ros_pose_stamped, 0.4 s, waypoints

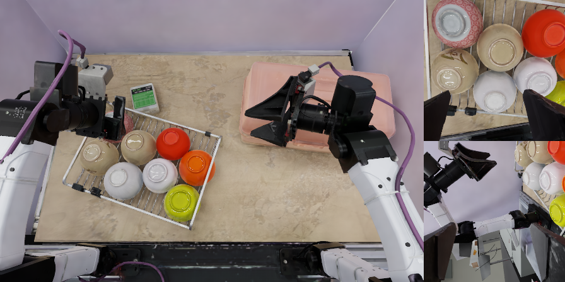R 313 -106 327, 35 90 -27, -11 -24 -96, 86. L 334 259 256, 47 -9 -88, -19 -98 0, 86. Camera 79 -16 847, 34 1 -94, 0 -100 -1
right_pose: {position: {x: 0.3134, y: -0.1058, z: 0.3274}, orientation: {x: -0.781, y: 0.153, z: -0.106, w: 0.596}}
right_gripper: {position: 0.0864}
left_pose: {position: {x: 0.3342, y: 0.2594, z: 0.2564}, orientation: {x: 0.965, y: -0.093, z: 0.245, w: 0.025}}
left_gripper: {position: 0.0859}

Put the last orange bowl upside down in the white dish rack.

right_pose: {position: {x: 0.3134, y: -0.1058, z: 0.3276}, orientation: {x: -0.781, y: 0.153, z: -0.107, w: 0.596}}
right_gripper: {position: 0.0876}
left_pose: {position: {x: 0.3359, y: 0.2596, z: 0.2533}, orientation: {x: 0.966, y: -0.092, z: 0.240, w: 0.024}}
left_gripper: {position: 0.0861}
